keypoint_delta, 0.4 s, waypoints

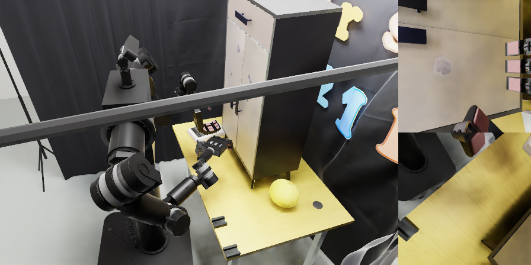R 58 1210 1303, -49 49 72, 84 49 24, 117, tips -36 86 166, 63 209 226, 61 237 201, 58 254 168. L 89 1121 1629, 20 43 88, -59 -66 46, 79, tips -26 -97 159, -3 -178 185, -9 -200 159, -12 -218 130. Base. Camera 1475, 0 62 79, 100 0 0

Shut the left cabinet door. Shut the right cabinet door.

done
